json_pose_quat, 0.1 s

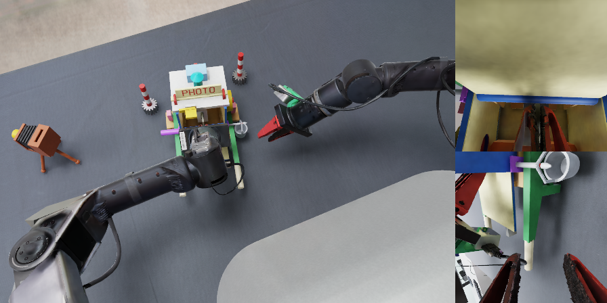R 433 -139 124, 14 69 -71, -17 -69 -71, 32. L 530 -16 99, 68 -19 -71, 27 96 0, 3. Camera 169 79 783, 37 -16 -91, -40 -92 0
{"right": {"position": [0.433, -0.139, 0.124], "rotation": [0.381, -0.918, 0.105, -0.030], "gripper": 0.032}, "left": {"position": [0.530, -0.016, 0.099], "rotation": [0.379, 0.126, 0.916, -0.050], "gripper": 0.003}}

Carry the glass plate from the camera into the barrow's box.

{"right": {"position": [0.433, -0.139, 0.123]}, "left": {"position": [0.535, -0.017, 0.100], "gripper": 0.000}}
